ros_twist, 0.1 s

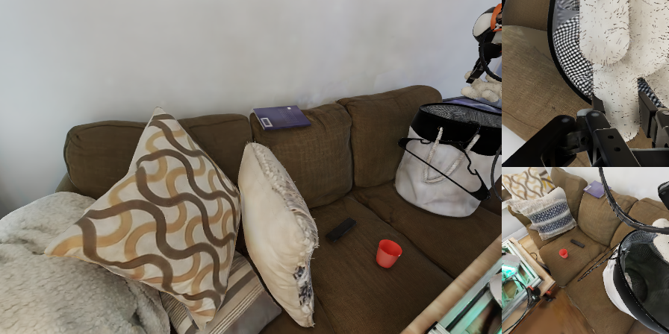R 518 -603 617, 25 -38 -89, -34 83 -45, 32. Camera 70 722 855, 69 -46 -56, -52 -85 6

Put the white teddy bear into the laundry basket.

twist: {linear: {x: -0.048, y: -0.056, z: -0.126}, angular: {x: 0.11, y: 0.17, z: 0.34}}
gripper: {position: 0.000}
